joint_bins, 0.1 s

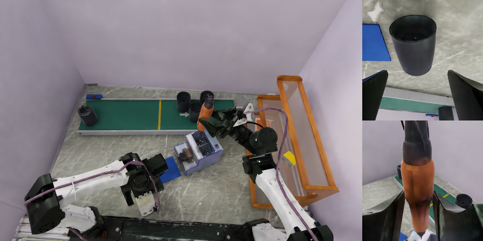R joints 16 68 49 37 -40 13, 327 -93 370, 52 82 25, 85 -53 -2, 38. L joints -55 81 59 -68 -4 95, 169 143 99, 2 2 -100, -50 86 0, 89. Camera -101 -22 985, 54 2 -84, 6 -100 2

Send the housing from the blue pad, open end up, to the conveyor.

128 128 128 128 128 128 59 126 132 121 139 123 126 255
